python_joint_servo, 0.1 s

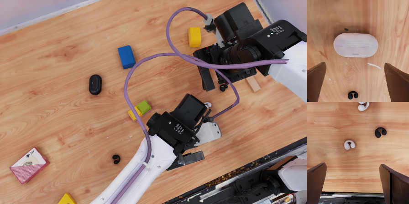R joints 8 90 75 -58 -1 10, 302 -256 131, 28 5 -96, -2 -100 -6, 80. L joints -61 124 102 -58 6 33, 205 -69 50, -3 -19 -98, -100 8 1, 86. Camera 157 -6 755, 24 -10 -96, -39 -92 0
right.servo_j([0.142, 1.572, 1.302, -1.014, -0.016, 0.172])
right.gripper.move(0.080)
left.servo_j([-1.072, 2.171, 1.772, -1.008, 0.109, 0.577])
left.gripper.move(0.086)

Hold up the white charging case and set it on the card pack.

right.gripper.move(0.081)
left.servo_j([-1.075, 2.182, 1.769, -0.996, 0.111, 0.590])
left.gripper.move(0.085)
